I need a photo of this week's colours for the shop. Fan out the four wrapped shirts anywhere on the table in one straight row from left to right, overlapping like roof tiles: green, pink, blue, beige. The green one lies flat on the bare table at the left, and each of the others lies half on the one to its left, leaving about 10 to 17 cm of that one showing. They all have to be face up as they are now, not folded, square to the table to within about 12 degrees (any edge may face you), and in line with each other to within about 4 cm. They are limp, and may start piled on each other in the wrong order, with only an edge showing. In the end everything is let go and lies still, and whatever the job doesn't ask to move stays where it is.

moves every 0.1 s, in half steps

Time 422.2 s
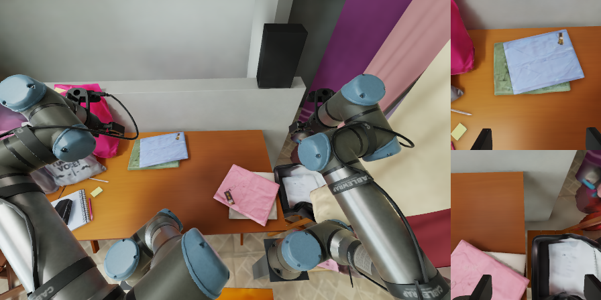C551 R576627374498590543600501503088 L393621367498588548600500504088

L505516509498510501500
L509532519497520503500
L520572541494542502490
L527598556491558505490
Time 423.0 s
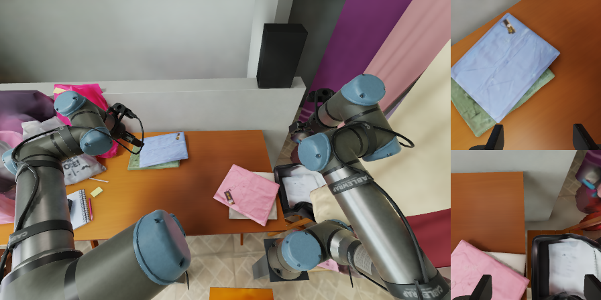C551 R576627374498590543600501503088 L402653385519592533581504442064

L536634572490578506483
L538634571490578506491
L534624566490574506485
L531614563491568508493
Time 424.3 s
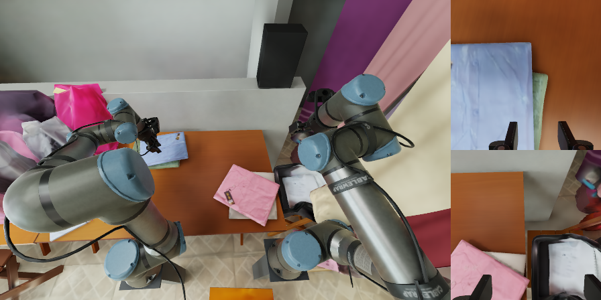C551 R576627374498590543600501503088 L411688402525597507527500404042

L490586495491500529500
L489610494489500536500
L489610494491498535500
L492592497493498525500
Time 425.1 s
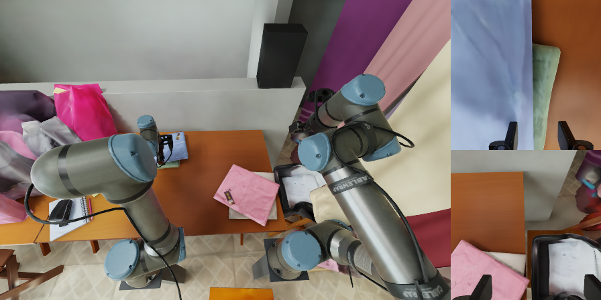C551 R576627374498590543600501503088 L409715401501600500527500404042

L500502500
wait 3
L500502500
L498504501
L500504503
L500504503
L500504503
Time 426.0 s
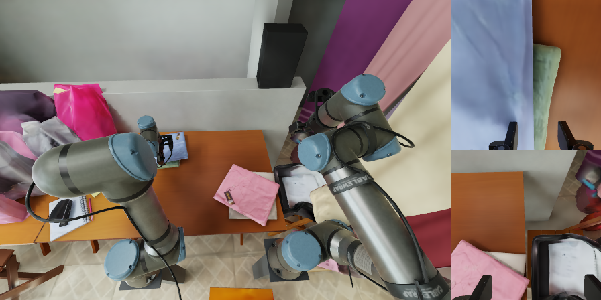C551 R576627374498590543600501503088 L409716401501600500527500404042

L498504504
L498504504
L500504503
L500500500
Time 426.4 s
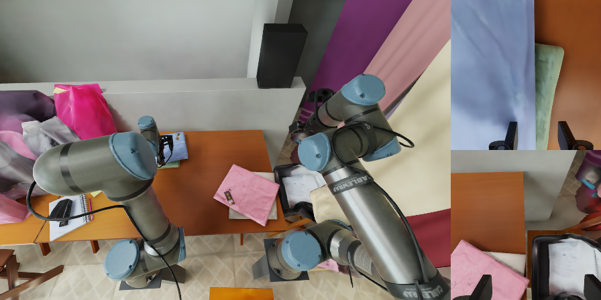C551 R576627374498590543600501503088 L408717402501600500527500404042

L500500500
hold
hold
L500504500500500500460
L500506500500500500460
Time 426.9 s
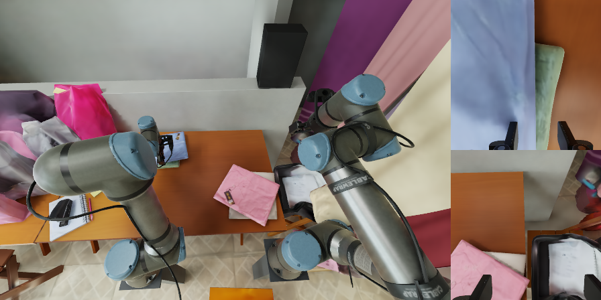C551 R576627374498590543600501503088 L408717402500600501527500404033

L500506500500500500460
L502506496499500498475
L500498494499500498490
L502500496500500500490
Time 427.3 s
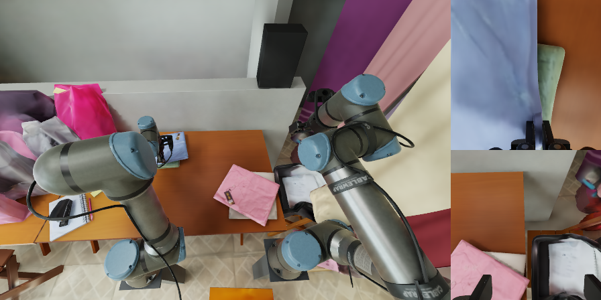C551 R576627374498590543600501503088 L408717402501600500527500404010

L502498496498500501490
hold
hold
hold
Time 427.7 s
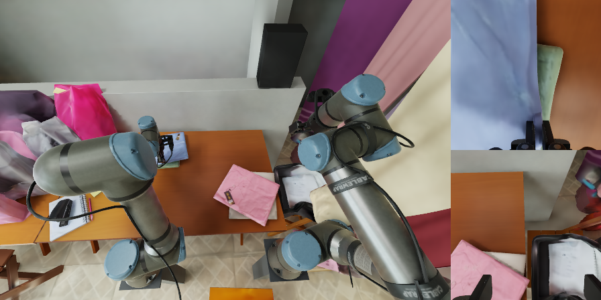C551 R576627374498590543600501503088 L409717402500600500527500404010

L500478500
L500454500
L515436502
L534438505500502500490
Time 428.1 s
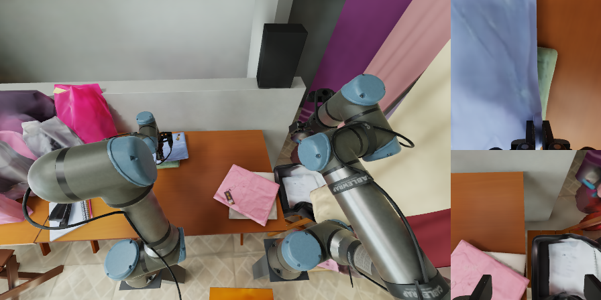C551 R576627374498590543600501503088 L410709402501600499527499404010

L565460507500508500490
L584478509500512500490
L609514509502520499490
L620536510502524499491
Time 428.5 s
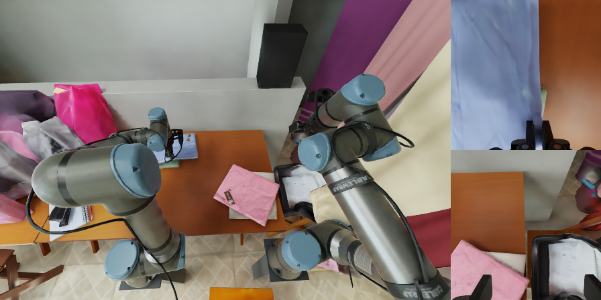C551 R576627374498590543600501503088 L427707403501600500518499402009

L630550512500526500491
L630548512500524500491
L631538516500516500491
L632530515500508500490
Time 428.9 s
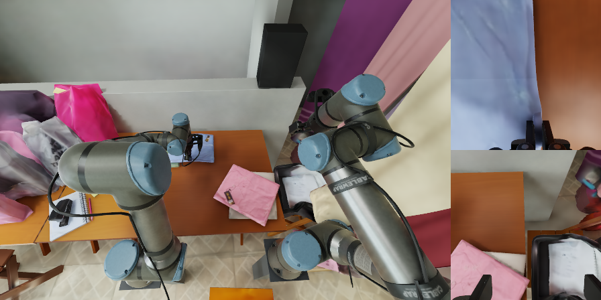C551 R576627374498590543600501503088 L451716405501600499505499400009

L638518515
L637512514
L639504514
L639502514
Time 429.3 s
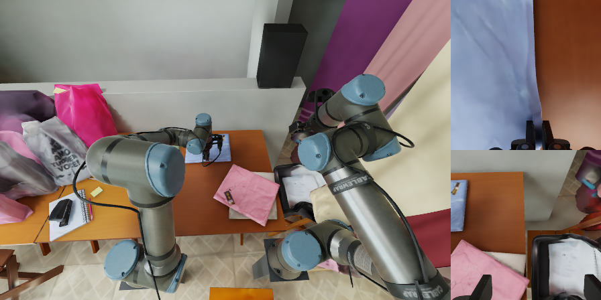C551 R576627374498590543600501503088 L473718407501600499505499400009

L639500514
L638500515
L638498515
L637500514
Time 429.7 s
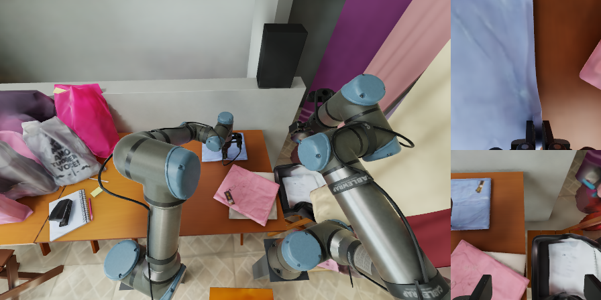C551 R576627374498590543600501503088 L502718410501600499505499400009

L635500512
L632502512
L604502510
L577504507
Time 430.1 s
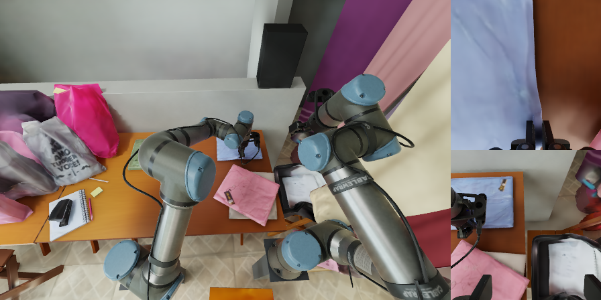C551 R576627374498590543600501503088 L523718412501600499505499400009

L535502504
L515502502
hold
hold
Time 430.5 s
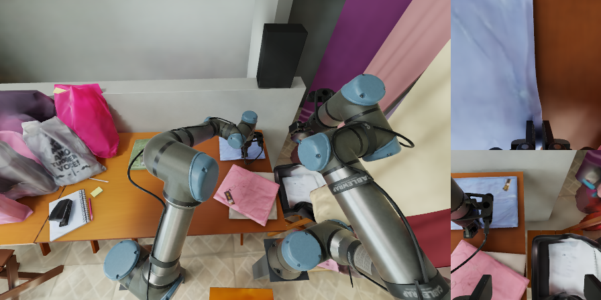C551 R576627374498590543600501503088 L527718413501600499505499400009

L501498502500500500532
L501498502500500500532
L495478494500500500532
L488460486500500500522
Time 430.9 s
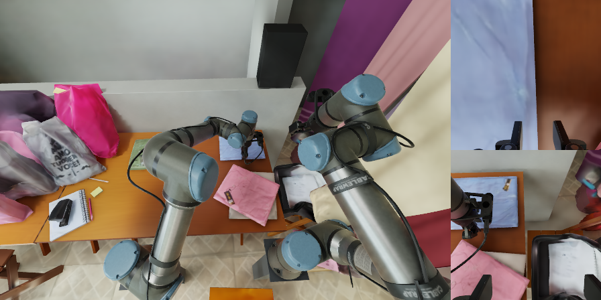C551 R576627374498590543600501503088 L527716412501600499505499400037

L477436470502494499509
L469426458503490497500
L456430437506464492500
L447440427509444486500
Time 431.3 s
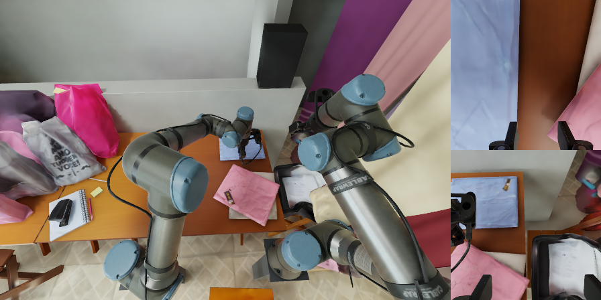C551 R576627374498590543600501503088 L520704404504600502518501402042

L441448417511428482500
L439448415511428482500
L438450413511428482500
L436452415511428482500
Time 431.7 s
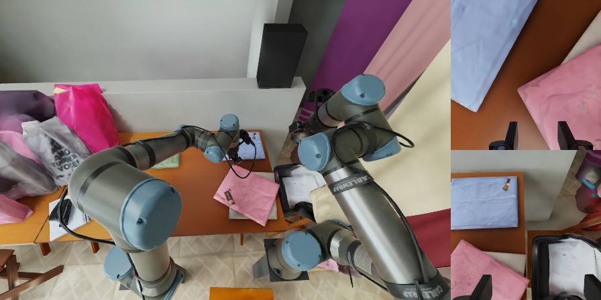C551 R576627374498590543600501503088 L509696388511599512561503421042

L439454418510432484500
L442456421511434485500
L456466440509450489500
L467476459506464492500
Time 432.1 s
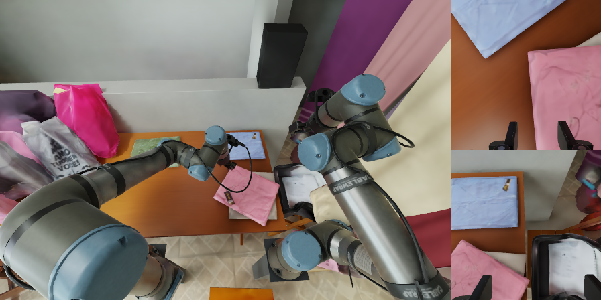C551 R576627374498590543600501503088 L500689375513596523586500449042

L486488481502484496500
L493494492502494499500
hold
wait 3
L500522500493500504500
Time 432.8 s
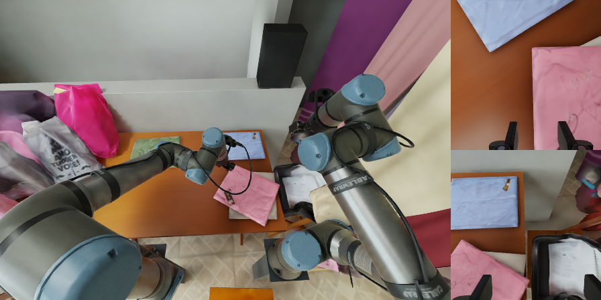C551 R576627374498590543600501503088 L498688374513596524588500453042

L500544500487500506500
L501586502474500512500
L501610502468498518500
L503612503468498518500
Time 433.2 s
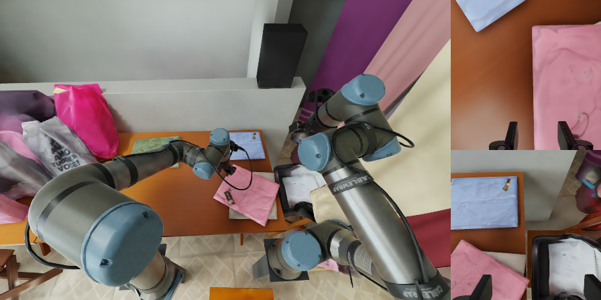C551 R576627374498590543600501503088 L498704374505600508589500454042

L501594502475498514500
L501570502487500506500
L500558500
L501532502
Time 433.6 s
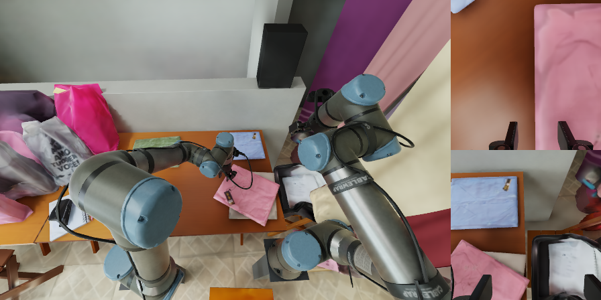C551 R576627374498590543600501503088 L498716374500600500589500454042

L502514499
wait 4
L497502503
L495504504
L495506504500500500460
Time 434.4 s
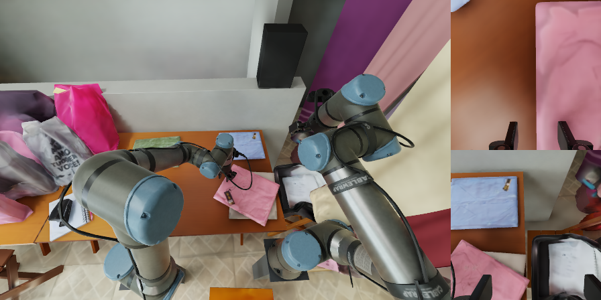C551 R576627374498590543600501503088 L498718374500600500589500454041

L497508500500500500460
L499506498500500500460
L497506497500500500475
L497504497500500500490
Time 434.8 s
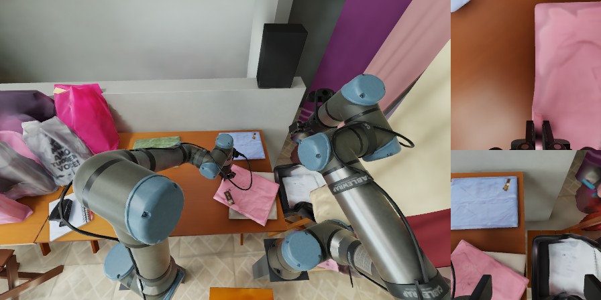C551 R576627374498590543600501503088 L498718374501600500589500454010

L497504497500500500490
L497502500498500501490
hold
hold
